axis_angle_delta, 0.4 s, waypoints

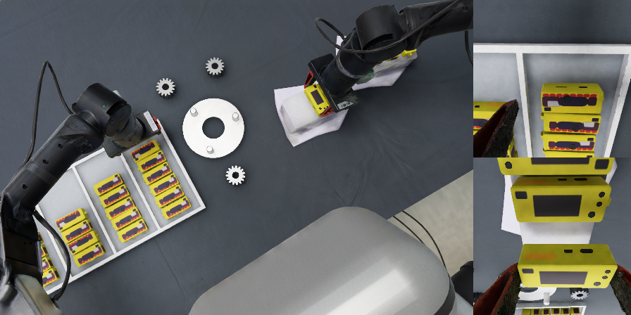R 349 -266 114, 2 27 -96, -99 11 1, 60. L 482 79 59, 1 0 -100, -6 -100 0, 86. Camera 217 8 919, 15 -10 -98, -55 -84 0

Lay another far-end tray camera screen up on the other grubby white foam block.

right position: 0.2 0.0 0.0; rotation: -0.45 -0.82 0.35 0.4; gripper: 4.7
left position: -0.2 -0.2 -0.2; rotation: -0.27 0.24 -0.93 0.4; gripper: 8.6
